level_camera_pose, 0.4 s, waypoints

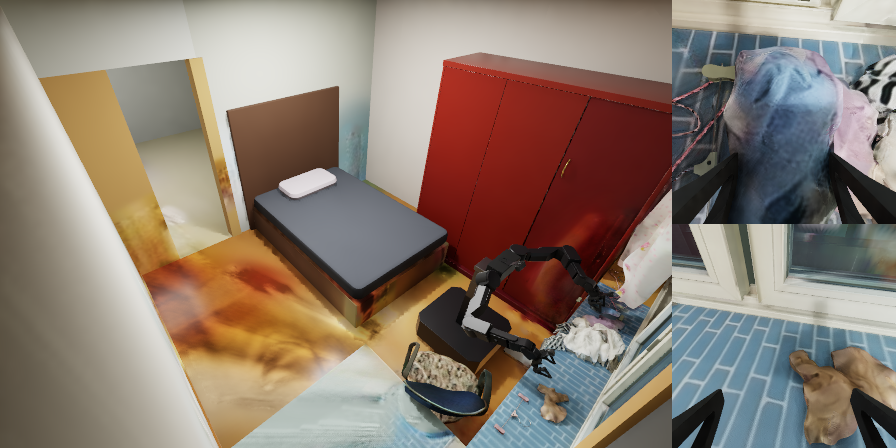R 1172 1713 938, 71 42 -56, -62 -2 -79, 99. L 1765 1769 1397, 42 69 -59, -76 -9 -64, 69. Base. Camera 1852, 0 61 79, 100 0 0
R793928484571542444438498421099 L941942599542569441424491436069 B500500500

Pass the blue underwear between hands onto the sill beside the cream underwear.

R805916497585540466469485406100 L929931594522565427404500471028
